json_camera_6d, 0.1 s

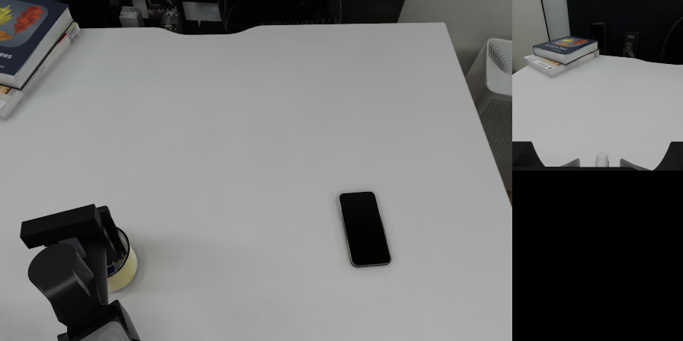R -266 90 730, -27 -66 70, 96 -25 14, 46. Camera 771, 1 -52 -86
{"arm": {"position": [-0.266, 0.090, 0.730], "rotation": [-0.076, -0.706, -0.704, 0.959, -0.246, 0.143], "gripper": 0.046}}

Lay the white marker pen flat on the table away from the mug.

{"arm": {"position": [-0.267, 0.088, 0.732], "rotation": [-0.083, -0.705, -0.704, 0.957, -0.253, 0.141], "gripper": 0.046}}
